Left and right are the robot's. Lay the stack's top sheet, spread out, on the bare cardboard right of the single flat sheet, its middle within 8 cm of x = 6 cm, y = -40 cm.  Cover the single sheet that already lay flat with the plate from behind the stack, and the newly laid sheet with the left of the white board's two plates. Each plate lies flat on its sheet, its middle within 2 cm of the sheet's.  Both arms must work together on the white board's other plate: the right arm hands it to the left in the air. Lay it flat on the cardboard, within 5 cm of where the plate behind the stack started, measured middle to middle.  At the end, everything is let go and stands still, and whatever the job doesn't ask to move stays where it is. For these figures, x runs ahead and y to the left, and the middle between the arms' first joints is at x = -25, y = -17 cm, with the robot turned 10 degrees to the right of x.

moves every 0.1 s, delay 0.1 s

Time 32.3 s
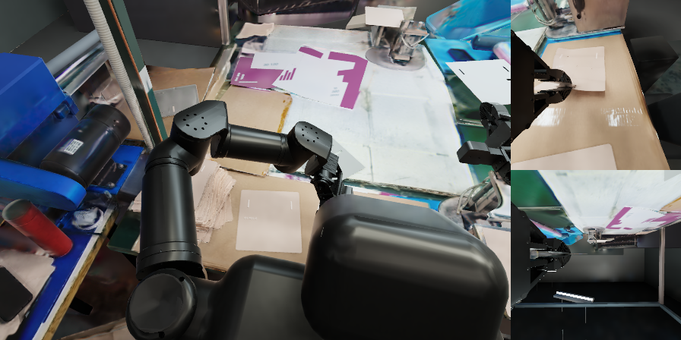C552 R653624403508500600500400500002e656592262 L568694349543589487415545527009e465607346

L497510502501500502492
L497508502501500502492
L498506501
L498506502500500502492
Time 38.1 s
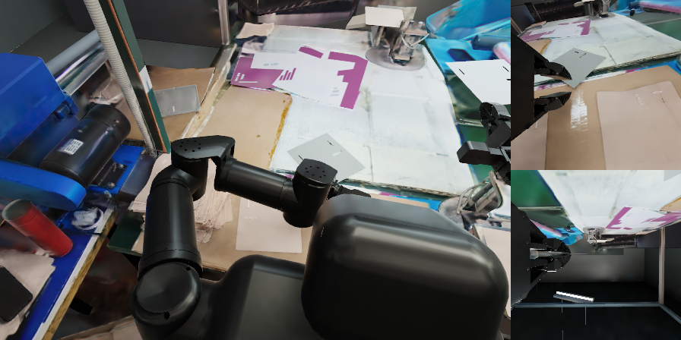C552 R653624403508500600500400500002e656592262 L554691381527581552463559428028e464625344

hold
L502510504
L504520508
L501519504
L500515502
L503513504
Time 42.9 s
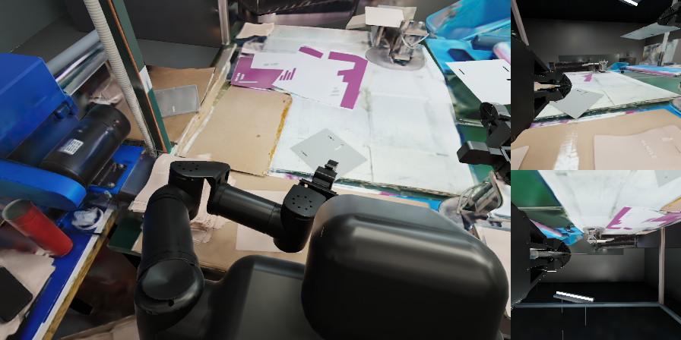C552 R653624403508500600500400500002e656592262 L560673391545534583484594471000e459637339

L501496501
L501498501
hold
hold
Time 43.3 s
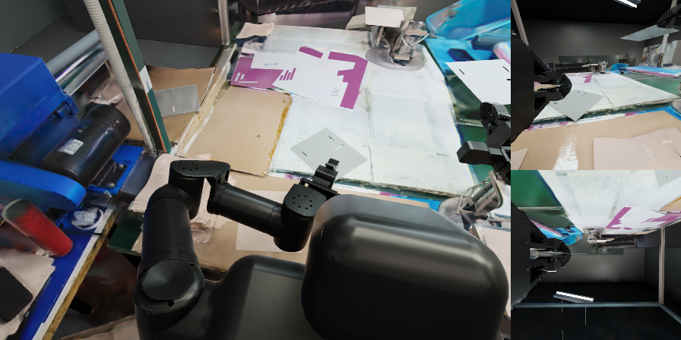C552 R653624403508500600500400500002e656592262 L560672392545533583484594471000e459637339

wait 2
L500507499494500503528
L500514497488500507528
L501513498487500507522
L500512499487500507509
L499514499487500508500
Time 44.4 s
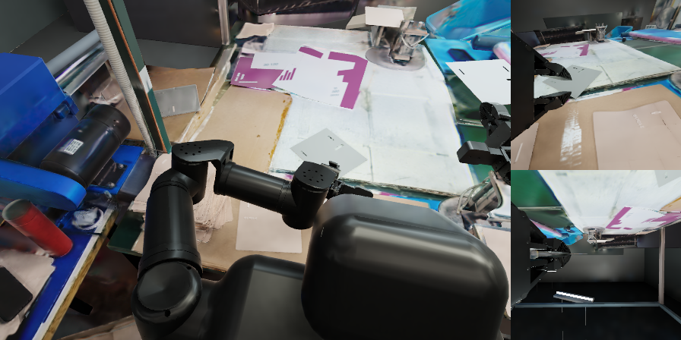C552 R653624403508500600500400500002e656592262 L560684389536568564467573441027e463627343

L500504500496500503500
L498504502497499502500
L499507499495500503500
L499506500495500503500
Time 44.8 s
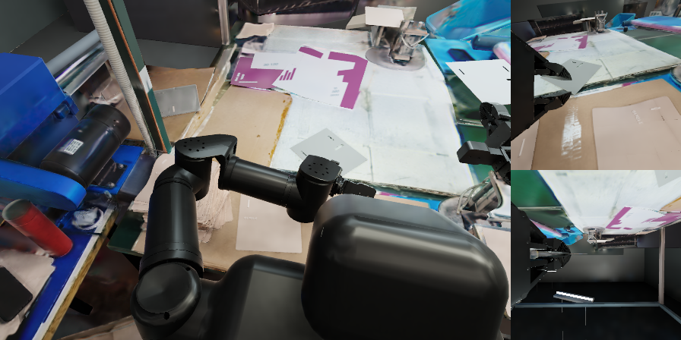C552 R653624403508500600500400500002e656592262 L561687388533574558464567435027e466624344

L499505500496500503500
L499506499495500503500
L499506499495500503500
L499503501
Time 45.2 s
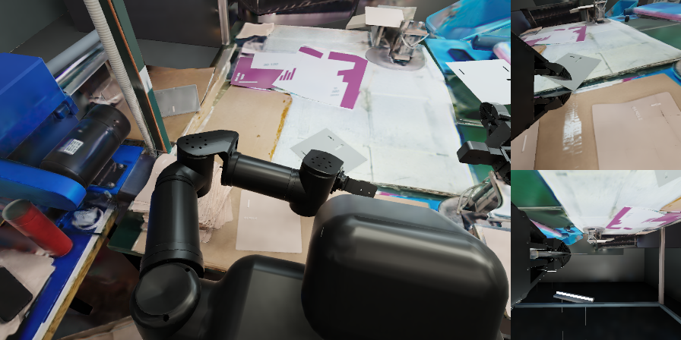C552 R653624403508500600500400500002e656592262 L561689388530579553461561431027e467623345

hold
hold
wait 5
L501514501
L502528503
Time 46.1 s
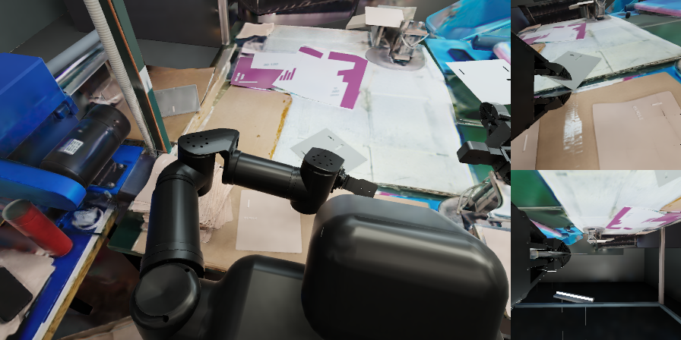C552 R653624403508500600500400500002e656592262 L561690388529580552461560430027e468622345

L501529503
L501520504
L503510505
L502508503
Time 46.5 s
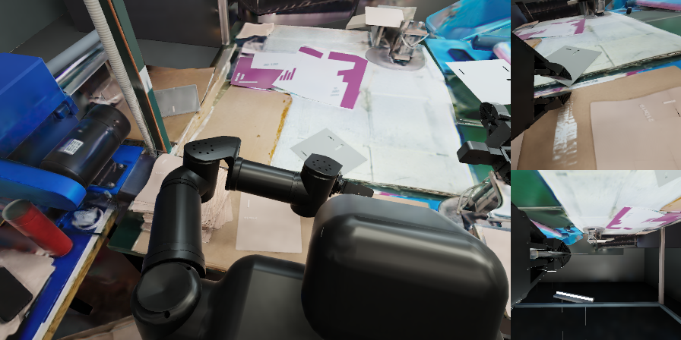C552 R653624403508500600500400500002e656592262 L561698390529580552461559430027e469627344

L502506502
L501506501
L502505501
L502504502
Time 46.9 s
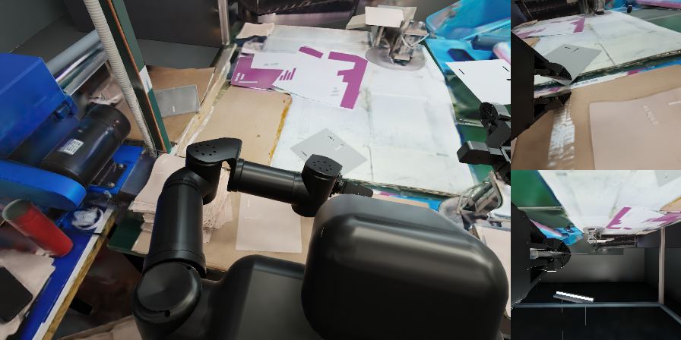C552 R653624403508500600500400500002e656592262 L562700391529580552461559430027e470628343

L502503504
L503503505
L503503506
L503503507
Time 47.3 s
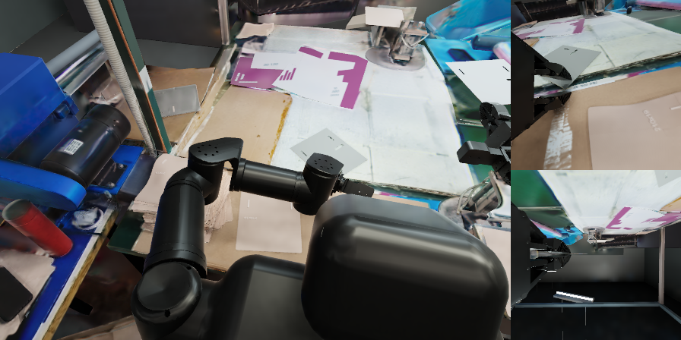C552 R653624403508500600500400500002e656592262 L564700394530580552461560430027e471628343

L501501504505499497500
L499498501511499494500
L500496496513500493492
L500494496513501492492
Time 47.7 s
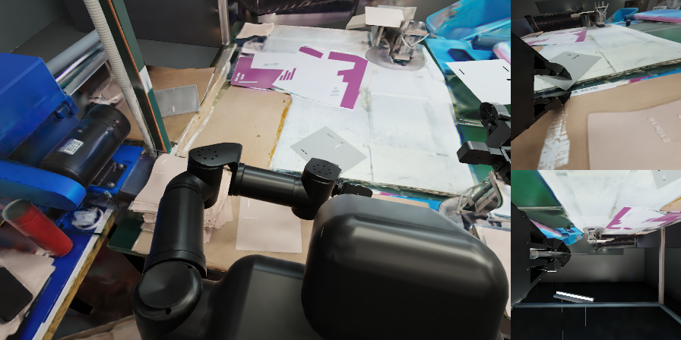C552 R653624403508500600500400500002e656592262 L564699396533572561465570438027e470631342

L500492496513501492490
L499492497513500492493
L501496496507500495480
L498503496500499499482
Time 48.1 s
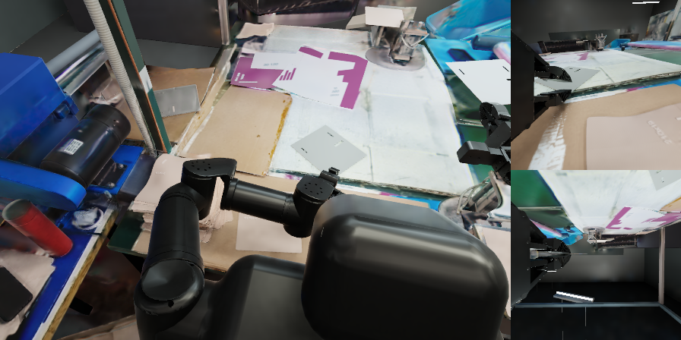C552 R653624403508500600500400500002e656592262 L565695396541554573473584453013e466638339

L499500499500499500490
hold
L501501498
hold
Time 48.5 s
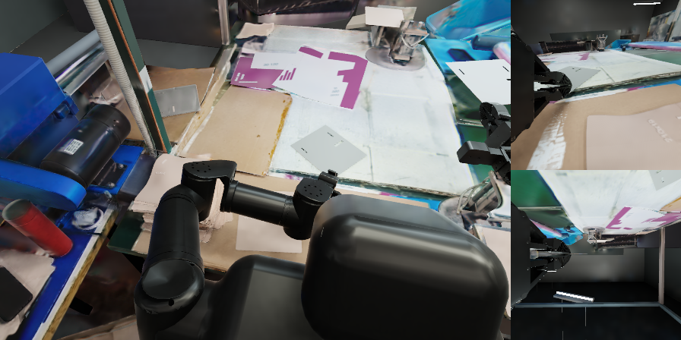C552 R653624403508500600500400500002e656592262 L564695396541554574473584453000e466639339

hold
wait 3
L497501497494499503500
L495501495488498506500
L496495497488498506500
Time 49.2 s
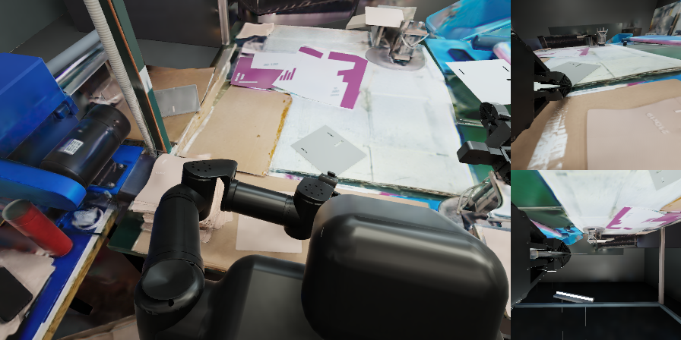C552 R653624403508500600500400500002e656592262 L563697394538561570471579446000e466637339

L495494498489498506500
L498498502494499504520
L502499508500499501520
L501505506500499500516
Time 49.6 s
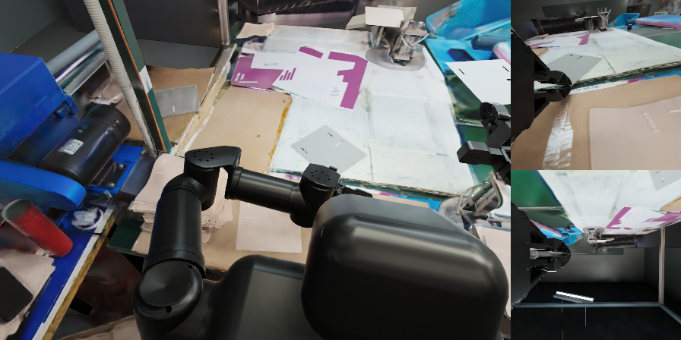C552 R653624403508500600500400500002e656592262 L562697393532572562467570436008e468632342

L501507504500500500506
L500505503
L501504503
L501505504
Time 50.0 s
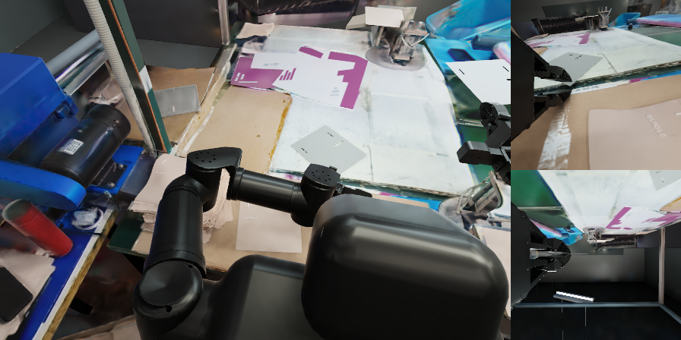C552 R653624403508500600500400500002e656592262 L563699394532571562467570437018e469633342

L501504503
L500503502
L501504502
L500504503
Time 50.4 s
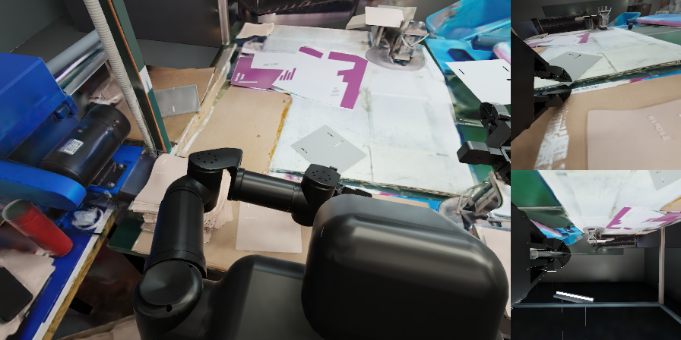C552 R653624403508500600500400500002e656592262 L563700395532571562467570437018e470633342

L500504502
L500503501
L499503500
L499503500
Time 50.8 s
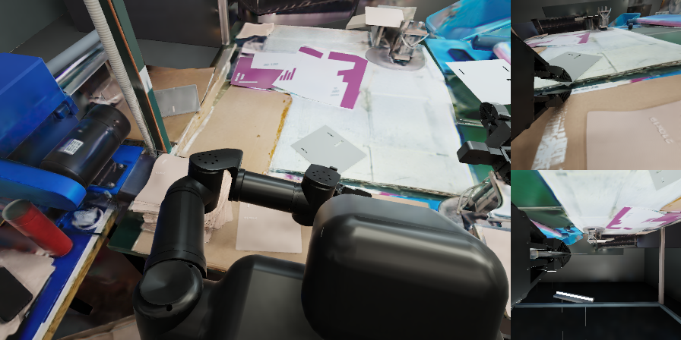C552 R653624403508500600500400500002e656592262 L564700396532571563467570437018e470633341

L499503500
L499503500
L499503500
L499502499
L498502499
L498502499
L499502499
L499502499
L499502499
L499502499
L500501502
L501501504
L502501505
L502501506
L501501505
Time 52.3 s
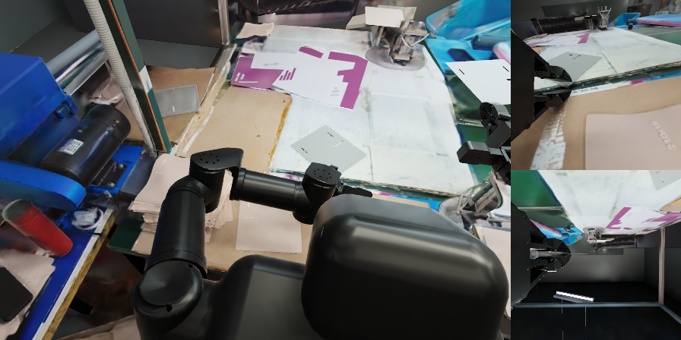C552 R653624403508500600500400500002e656592262 L564700397532571562467570437018e471633342

L501501505
L503500505
L502500504
L502499501500500500481
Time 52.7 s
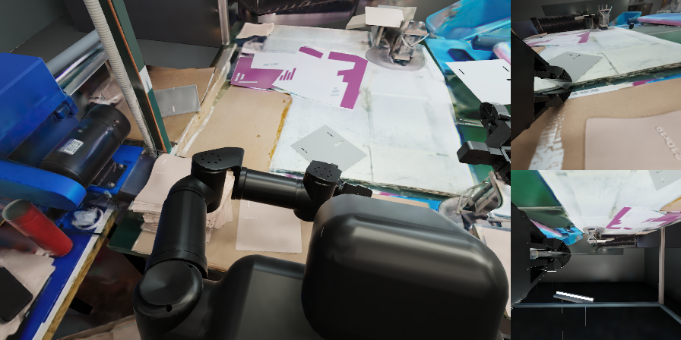C552 R653624403508500600500400500002e656592262 L565701399532572562467570436018e472633342

L501499501500500500481
L502497501501500499486
L502497501501500499486
L502497501501500500486
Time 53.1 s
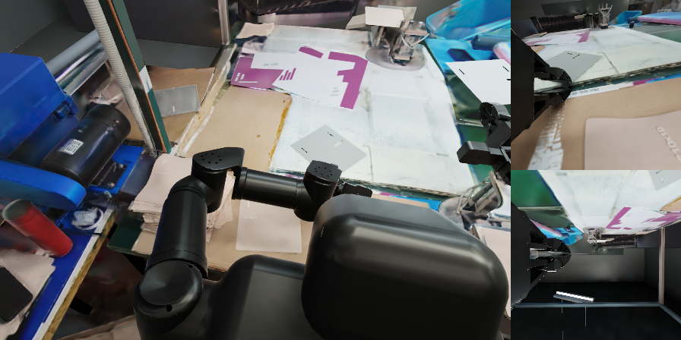C552 R653624403508500600500400500002e656592262 L565702399531572562467569436014e472633342

L501497501
L501497501
L501498502
L501498501
L501498501
L501498501
hold
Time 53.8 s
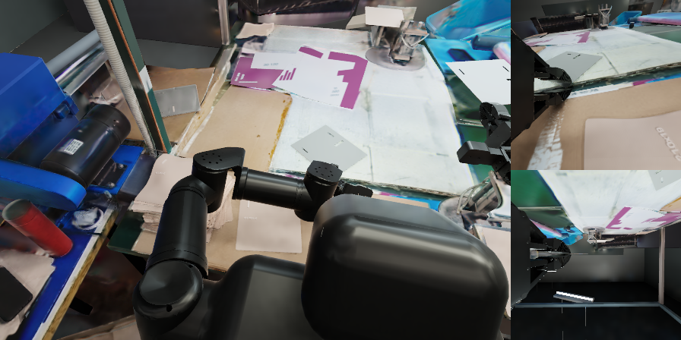C552 R653624403508500600500400500002e656592262 L565701399531572562467570436014e472633342

hold
hold
hold
L500493501507500496490
L500487501514500492490
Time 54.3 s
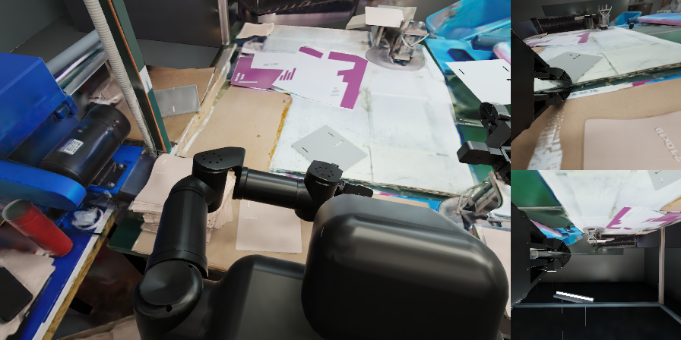C552 R653624403508500600500400500002e656592262 L565700400532569564468572438012e472634341

L500486497514501491489
L501482497514501492491
L500488498509500495492
L500499497501500498494
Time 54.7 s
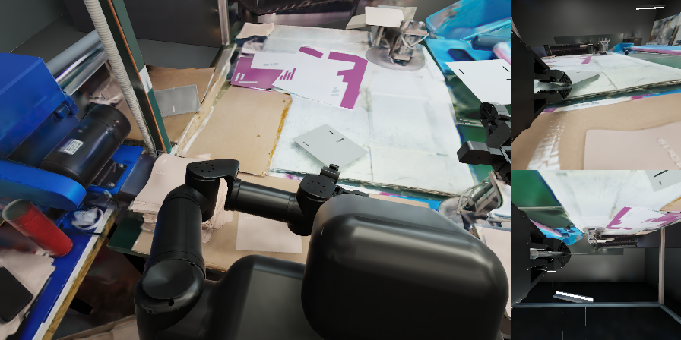C552 R653624403508500600500400500002e656592262 L566692400539550577477586456006e468639339

L499502499499500500494
L500501499499500500494
hold
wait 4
L501483503507500497495
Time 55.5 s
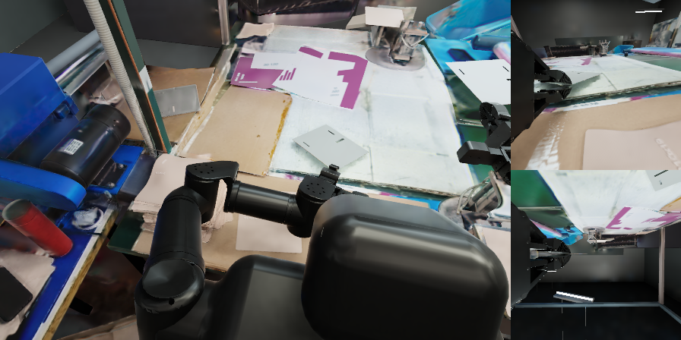C552 R653624403508500600500400500002e656592262 L566692400540550577477587456006e467640339

L503465506513500493495
L504455507513500493495
L503452506511500494500
L503459492508505496500
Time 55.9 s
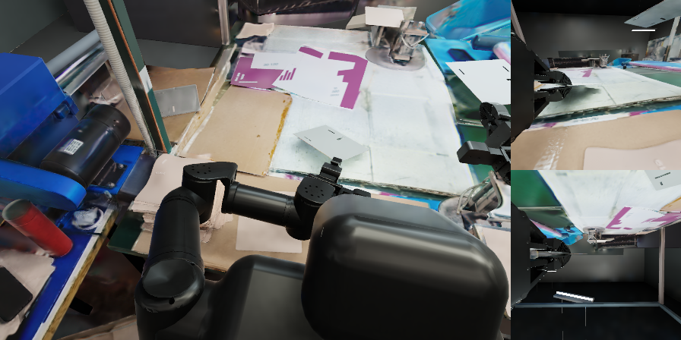C552 R653624403508500600500400500002e656592262 L567680401543536583484593468002e465639339

L501470477504509499500
L500480474502509500499
L502485472502511500499
L501492467501513500498
